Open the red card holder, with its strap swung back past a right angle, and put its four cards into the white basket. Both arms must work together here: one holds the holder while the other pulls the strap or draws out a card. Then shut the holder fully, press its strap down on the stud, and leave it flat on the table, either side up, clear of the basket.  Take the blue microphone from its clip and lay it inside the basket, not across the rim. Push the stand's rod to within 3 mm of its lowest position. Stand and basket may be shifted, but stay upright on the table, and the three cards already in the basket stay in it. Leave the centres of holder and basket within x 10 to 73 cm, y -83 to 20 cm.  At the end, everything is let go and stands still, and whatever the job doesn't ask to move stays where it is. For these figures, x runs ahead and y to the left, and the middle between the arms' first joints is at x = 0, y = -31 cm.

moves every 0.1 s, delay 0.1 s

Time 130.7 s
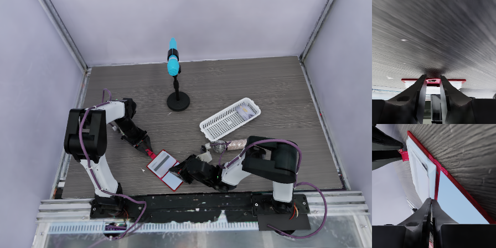C559 R471733338434552554541585468000 L446737358525594478567500574020

R501500500500501500504
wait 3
R501500500500501500514
R501500500500501500508
R501500500500501500507
hold
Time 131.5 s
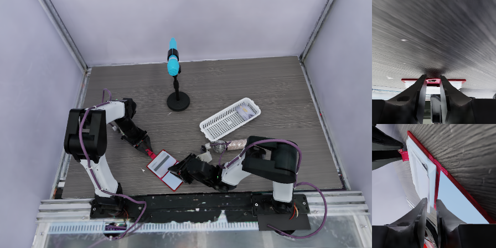C559 R471733338434552554541585468007 L446737358525594478567500574020

hold
hold
hold
R500500500500500500506
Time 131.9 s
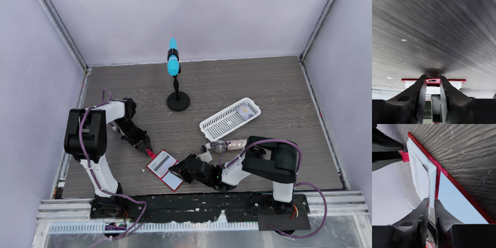C559 R472733338435552555541585468007 L446737358525594478567500574020

R500500500500500500506
hold
hold
hold
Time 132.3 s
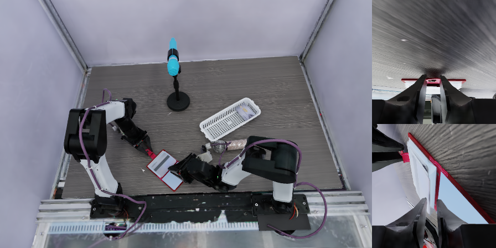C559 R472734338435552555541585468012 L446737358525594478567500575020

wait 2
R499501500
R499501501
R498501501
R498501501
R498501500
R498501500
R498501500
R498501500
R498500501
R498499500
R498498500500499500495
R499499500499499500495
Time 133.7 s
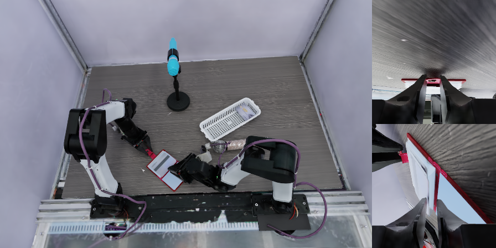C559 R471734338435552555541585468011 L446737358525594478567500575020

hold
hold
hold
hold
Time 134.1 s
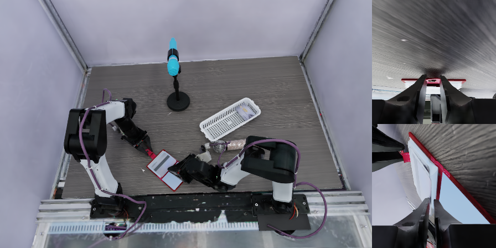C559 R471733338434552555541585468005 L446737358525594478567500575020

R501501500500500499496
hold
hold
R502501501
